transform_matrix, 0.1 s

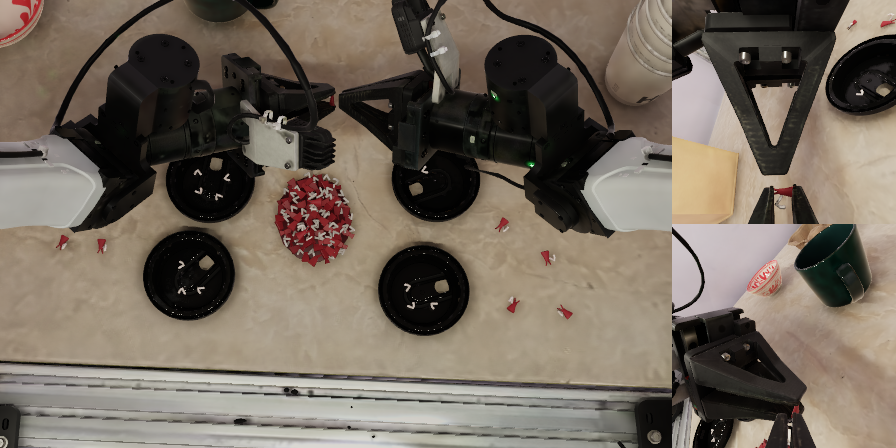R 313 -25 95, 33 89 -33, 63 -47 -62, 5. L 320 7 80, 32 -88 -34, -71 1 -70, 13. Camera 1 6 860, 24 -2 -97, -1 -100 1
right matrix: 0.704 0.629 0.329 0.313 0.002 -0.465 0.885 -0.025 0.710 -0.623 -0.329 0.095; gripper: 0.005
left matrix: -0.625 -0.711 0.320 0.320 -0.467 0.012 -0.884 0.007 0.625 -0.703 -0.340 0.080; gripper: 0.013

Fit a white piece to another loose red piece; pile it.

right matrix: 0.708 0.626 0.326 0.314 0.003 -0.464 0.886 -0.023 0.706 -0.626 -0.331 0.092; gripper: 0.002
left matrix: -0.625 -0.711 0.321 0.320 -0.467 0.012 -0.884 0.007 0.625 -0.703 -0.340 0.080; gripper: 0.010
